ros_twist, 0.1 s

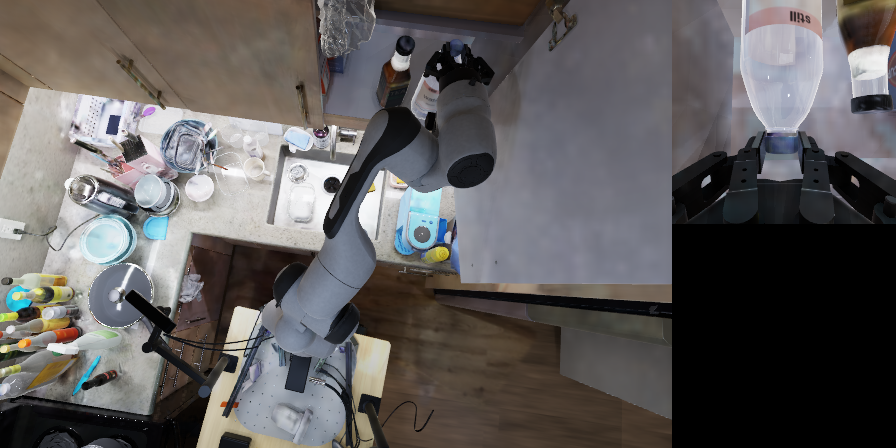R 673 -223 906, 92 8 -38, -8 100 1, 29. Camera 162 -82 1532, 17 4 -99, 21 -98 0

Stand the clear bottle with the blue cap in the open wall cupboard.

twist: {linear: {x: 0.004, y: 0.003, z: 0.001}, angular: {x: 0.00, y: 0.00, z: 0.00}}
gripper: {position: 0.000}
